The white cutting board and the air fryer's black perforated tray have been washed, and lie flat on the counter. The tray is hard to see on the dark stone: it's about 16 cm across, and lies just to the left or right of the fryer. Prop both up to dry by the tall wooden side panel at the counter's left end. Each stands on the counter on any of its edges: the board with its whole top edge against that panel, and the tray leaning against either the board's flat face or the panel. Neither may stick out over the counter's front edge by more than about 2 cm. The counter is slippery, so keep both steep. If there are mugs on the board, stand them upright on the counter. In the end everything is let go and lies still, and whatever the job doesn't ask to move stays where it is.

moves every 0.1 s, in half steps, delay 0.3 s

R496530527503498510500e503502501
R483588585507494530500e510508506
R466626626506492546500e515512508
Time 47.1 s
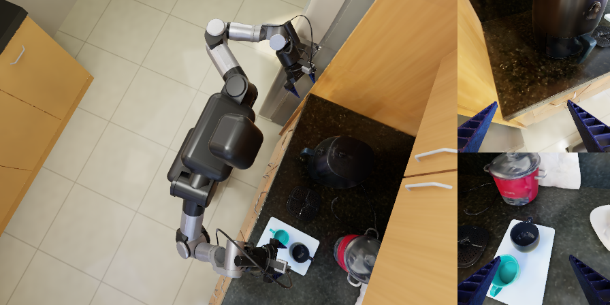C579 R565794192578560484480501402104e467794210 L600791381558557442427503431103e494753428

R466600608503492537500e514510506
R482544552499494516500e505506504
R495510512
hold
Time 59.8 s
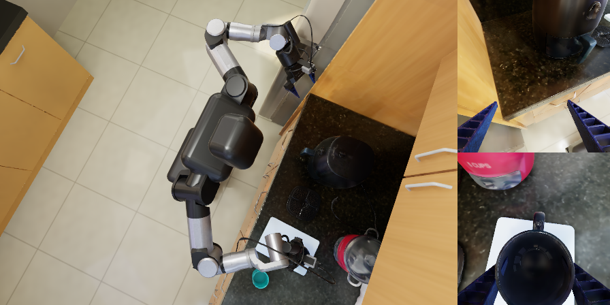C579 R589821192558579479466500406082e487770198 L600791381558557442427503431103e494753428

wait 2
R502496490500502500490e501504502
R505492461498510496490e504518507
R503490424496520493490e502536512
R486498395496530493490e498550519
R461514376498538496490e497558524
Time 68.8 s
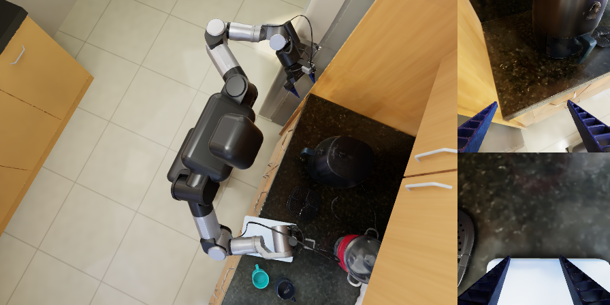C579 R587837209549587492484500401075e495790211 L600791381558557442427503431103e494753428

R468502526500486500500
R480478517501490502500
R497454504
R525416501e542448476
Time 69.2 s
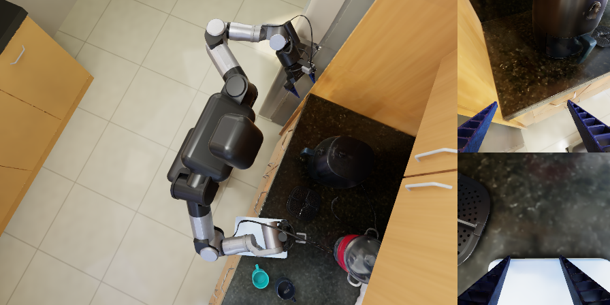C579 R579837214549587496493500400075e488791209 L600791381558557442427503431103e494753428

R539396505e559432474
R553392511
R559402519
R538444516e546452498
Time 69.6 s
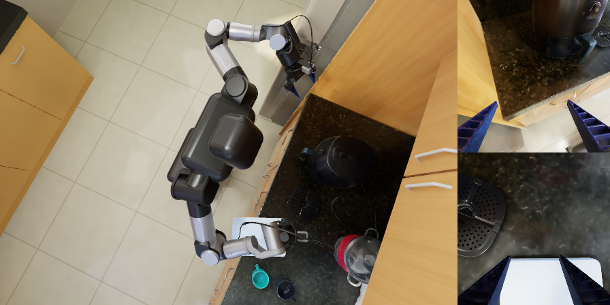C579 R580826217548588499495501400075e491786207 L600791381558557442427503431103e494753428

R512482505e510474493
R495504496
hold
hold
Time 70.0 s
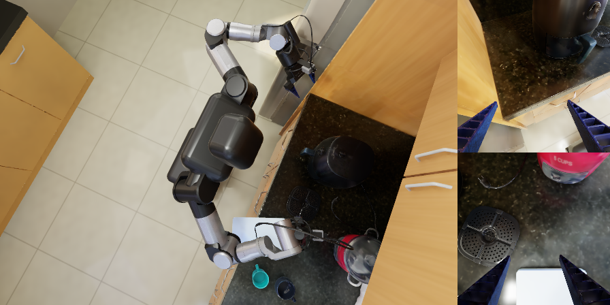C579 R589810219549587498496500400075e504775206 L600791381558557442427503431103e494753428

L500500500e500502500
L500502496495498503500e500504500
L502506490489494506500e503510501
L503510485482492509500e503516501
L504512478479490511500e505520502
L504514473473488514500e507524501
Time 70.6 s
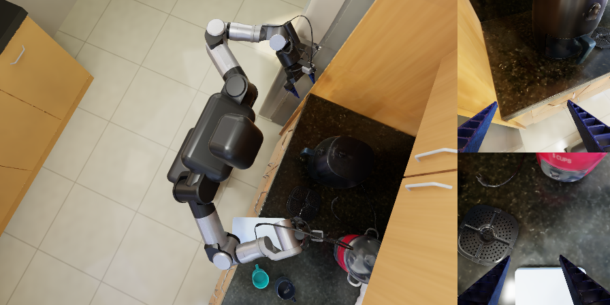C579 R589810219548588498495500400075e503774205 L600792381557557441428500430103e495754428

L503516467468488517500e507528501
L505516461464486521500e511534499
L506518456461484525500e513538500
L506518450457484527500e514540497
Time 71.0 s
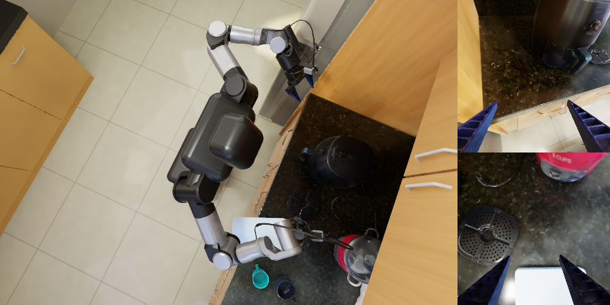C579 R589810219548588498495500400075e503774205 L600794376557551436435482427103e496758428

L502520443455486530500e516542496
L501518436450488535500e521544496
L503516431450488537500e521546493
L501516428450488542500e523548492
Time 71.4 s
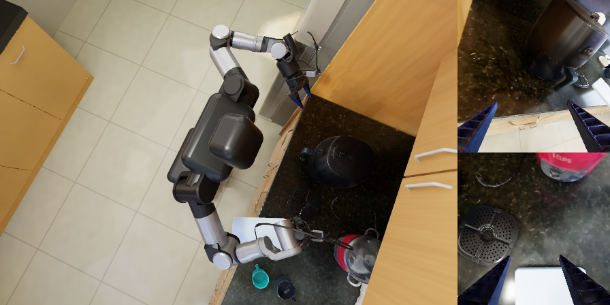C579 R589810219548588498495500400075e503774205 L601798367556542429450449430103e498765428

L496514419449490545500e526548489
L493512413448494547500e528550488
L490508406447496550500e530550484
L487506405447498554500e532550483
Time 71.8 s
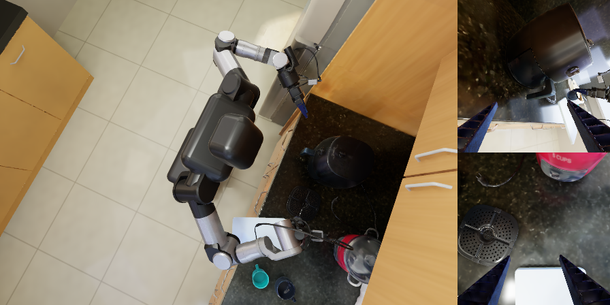C579 R589810219548588498495500400075e503774205 L601802353553530421477415452103e503775426

L481504402449502558500e535548480
L477502399452504559500e536546479
L471498396454508560500e537544476
L462496396456512563500e538542473
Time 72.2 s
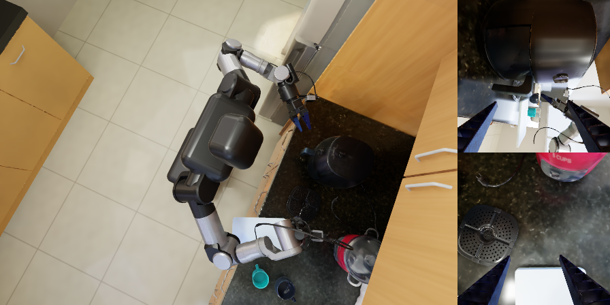C579 R589810219548588498495500400075e503774205 L599804333546518413515402488103e509784423

L457494396459514564500e538540473
L452492399463516564500e539538471
L446490400467518562500e538536469
L440488403471520562500e540532468
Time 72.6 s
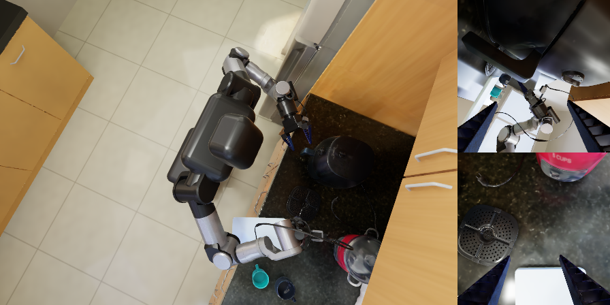C579 R589810219548588498495500400075e503774205 L592804312535506406558420516103e517793418

L434488408474524563500e540528468
L428486413478526561500e540526468
L425488420481526559500e537524467
L421488426487526557500e535520468
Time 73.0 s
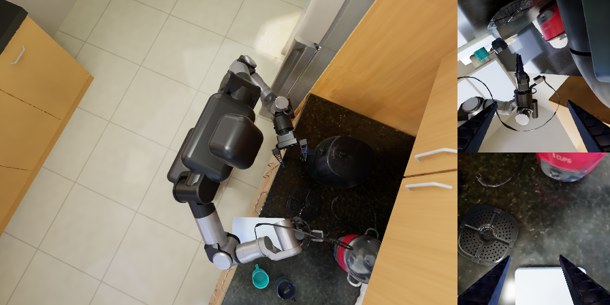C579 R589810219548588498495500400075e503774205 L580802292521497402590460520103e525800412

L419492431490526555500e536518470
L419490439493526551500e536514470
L419492448496528549500e532512470
L421494456498526544500e530512471
